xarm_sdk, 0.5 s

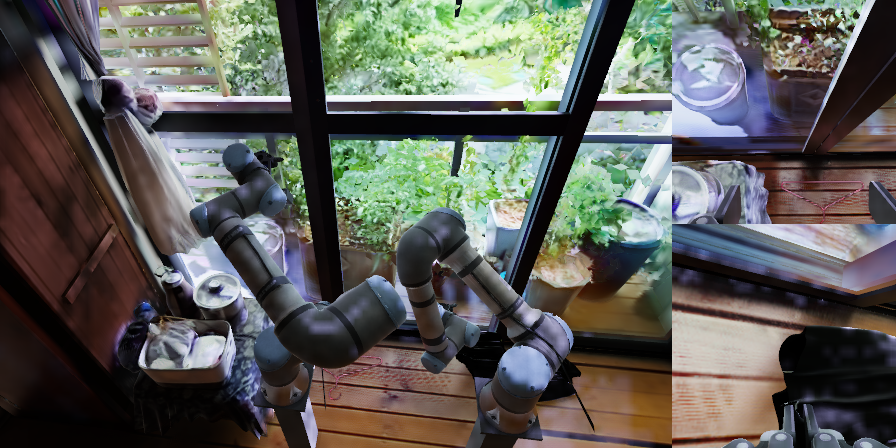R 362 -245 243, 21 -38 -90, 11 -91 41, 10. L 374 394 910, 46 -1 -89, 1 -100 2, 88. Camera -560 -2 1703, 73 16 -67, 15 -99 -7
right.set_servo_cartesian([361.7, -245.3, 242.9, 155.7, -8.7, 10.6])
right.set_gripper_position(92)
left.set_servo_cartesian([373.7, 394.1, 910.4, 178.7, -27.3, 1.0])
left.set_gripper_position(850)

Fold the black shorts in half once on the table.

right.set_servo_cartesian([365.4, -349.4, 316.3, 183.8, -12.3, 5.5])
right.set_gripper_position(0)
